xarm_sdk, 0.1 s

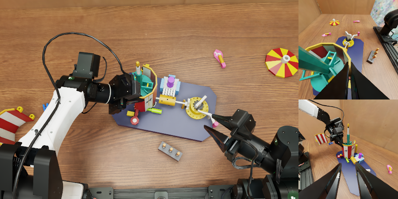R 183 -127 254, 62 72 -30, 76 -65 -1, 33. L 286 61 161, 3 -85 -52, -100 -4 0, 4. Camera 30 36 886, 33 -1 -94, -2 -100 0
right.set_servo_cartesian([183.4, -126.8, 253.9, -178.5, -72.4, 47.9])
right.set_gripper_position(303)
left.set_servo_cartesian([285.8, 60.9, 161.2, 179.5, -58.6, -87.5])
left.set_gripper_position(36)

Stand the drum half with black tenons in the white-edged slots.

right.set_servo_cartesian([183.2, -126.6, 254.0, -178.4, -72.4, 47.8])
right.set_gripper_position(313)
left.set_servo_cartesian([284.8, 63.8, 154.0, 179.7, -58.3, -87.7])
left.set_gripper_position(0)
